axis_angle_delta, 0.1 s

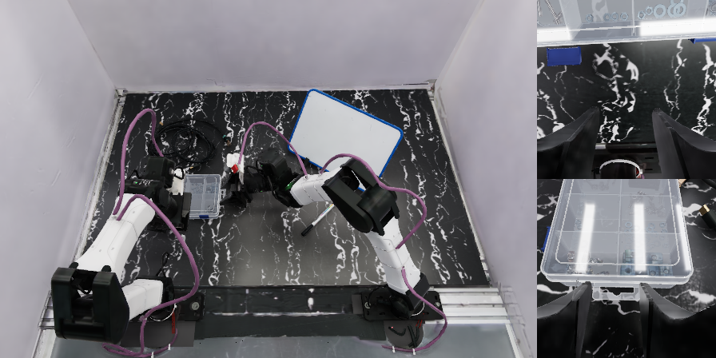R 309 165 43, -1 97 -25, 100 1 -1, 42. L 190 286 75, 25 0 -97, -5 -100 -1, 49. Camera -182 29 957, 51 0 -86, 0 -100 -1

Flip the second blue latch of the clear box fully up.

right position: -0.1 0.0 -0.2; rotation: -0.90 0.22 0.37 0.3; gripper: 3.0
left position: 1.1 -2.3 -0.2; rotation: -0.03 -0.98 0.18 16.1; gripper: 5.0
